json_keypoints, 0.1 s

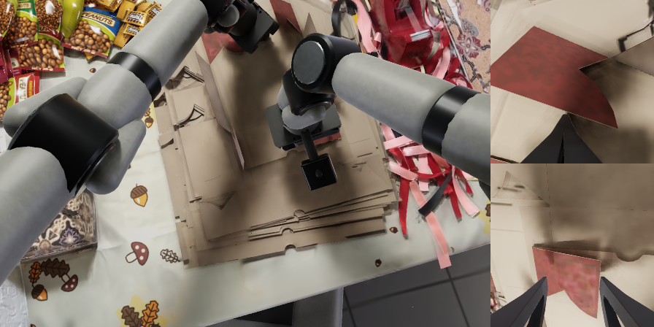R 394 -105 41, 8 -21 -97, -34 91 -22, 45. L 574 -9 24, 18 -35 -92, -71 -69 12, 0. Camera 172 -85 760, 21 12 -97, 9 -99 -10
{"right": {"points": [384.7, -79.8, 158.1, 405.2, -134.6, 48.4, 383.2, -75.3, 33.9]}, "left": {"points": [551.8, 32.8, 134.0, 566.7, -15.7, 24.8, 580.9, -1.9, 22.5]}}

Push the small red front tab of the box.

{"right": {"points": [379.3, -64.8, 156.2, 403.0, -126.2, 50.8, 381.0, -68.4, 32.0]}, "left": {"points": [550.0, 36.6, 128.7, 563.0, -11.2, 18.9, 577.2, 2.7, 16.4]}}
